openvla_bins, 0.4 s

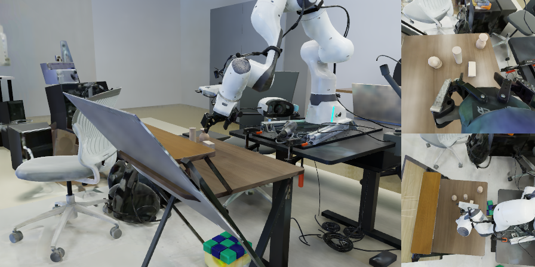R 61 -14 1413, -24 65 72, 88 -16 44, 89. Camera 391, 0 -97 -22

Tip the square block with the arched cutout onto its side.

128 144 128 149 125 145 255
